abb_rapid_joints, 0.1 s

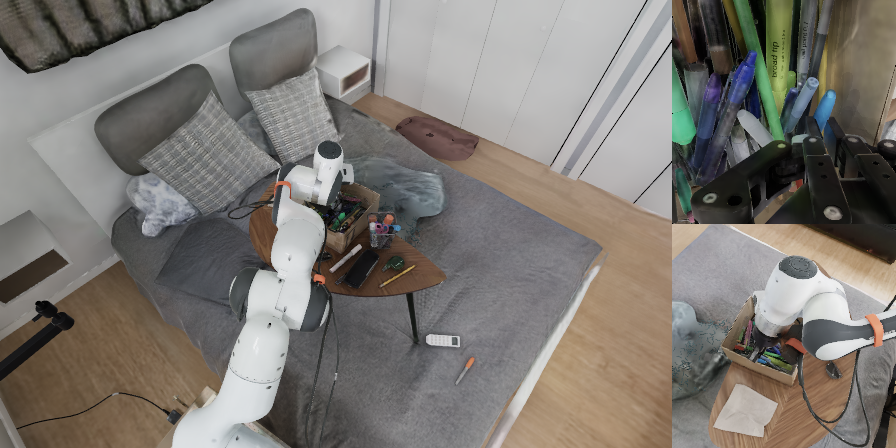R joints 9 49 15 -61 -3 126 27, 793 296 75, 25 25 -94, 8 96 28, 11. Camera -7 -262 1094, 54 34 -77, 53 -85 0
MoveAbsJ [9.0,49.4,15.2,-61.1,-2.6,125.8,26.7], vmax, fine, tool0;
g_MoveTo 10.8;

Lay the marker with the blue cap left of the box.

MoveAbsJ [9.0,44.8,15.4,-62.2,-3.0,122.7,26.5], vmax, fine, tool0;
g_MoveTo 0.0;
